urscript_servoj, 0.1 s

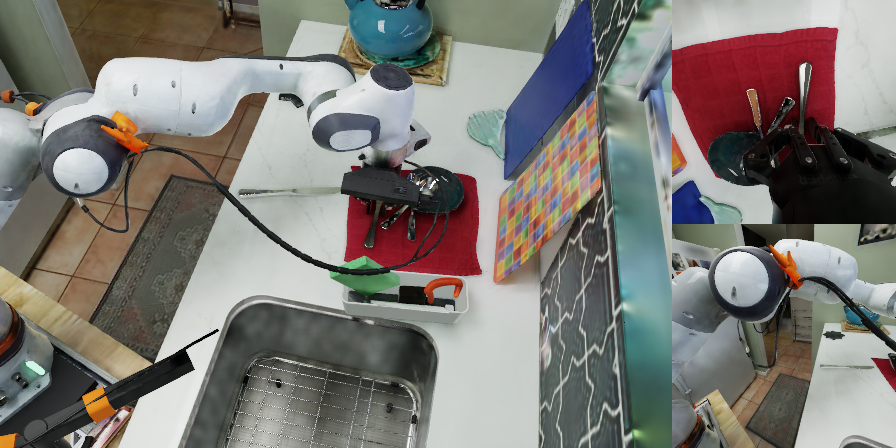R joints -24 49 -24 -63 20 109 -66, 596 -476 14, 0 0 -100, -32 95 0, 27. Camera -87 -782 958, 52 30 -80, 52 -85 1
servoj([-0.4255, 0.8499, -0.4150, -1.0991, 0.3536, 1.9004, -1.1521])
rq_move(176)

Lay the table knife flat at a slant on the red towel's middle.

servoj([-0.4249, 0.8381, -0.4182, -1.1022, 0.3509, 1.8906, -1.1454])
rq_move(179)
